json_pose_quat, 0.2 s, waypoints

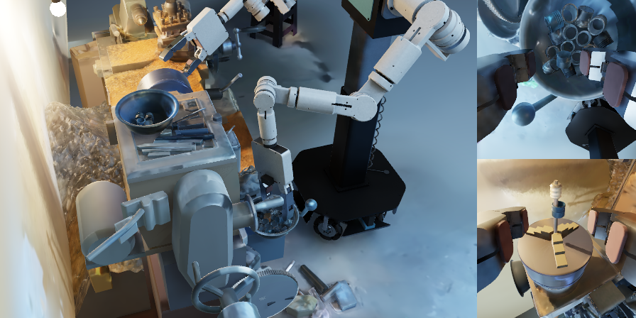R 817 -112 1002, 82 40 -40, -46 4 -89, 101. L 581 526 749, -9 21 -97, 36 -90 -23, 79. Base. Head 0 35. Camera 1129 1802 2258, -22 -71 -67, -95 30 0
{"right": {"position": [0.817, -0.112, 1.002], "rotation": [0.493, -0.652, 0.527, -0.234], "gripper": 0.101}, "left": {"position": [0.581, 0.526, 0.749], "rotation": [0.112, -0.976, -0.187, 0.024], "gripper": 0.079}, "base": [0.000, 0.000, 0.000], "head": [0.000, 0.610]}

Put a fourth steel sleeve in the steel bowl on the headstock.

{"left": {"position": [0.583, 0.523, 0.745], "rotation": [0.108, -0.976, -0.186, 0.020], "gripper": 0.042}, "head": [0.002, 0.612]}
